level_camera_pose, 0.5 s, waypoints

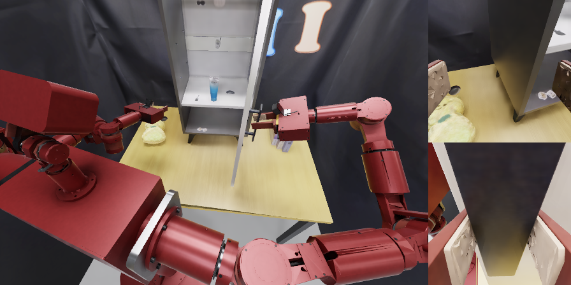R 136 370 400, -89 37 25, 27 0 96, 30. L -267 530 677, 34 35 87, 93 0 -37, 74. Base. Head 0 46. Camera 903, 0 76 65, 100 -1 0
R534592350411537525527500596030 L433632419534535587593500463074 B500500500 E500500

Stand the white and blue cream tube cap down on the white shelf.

R531592351412537528530500595000 L432633419534535587593500464074 B500500499
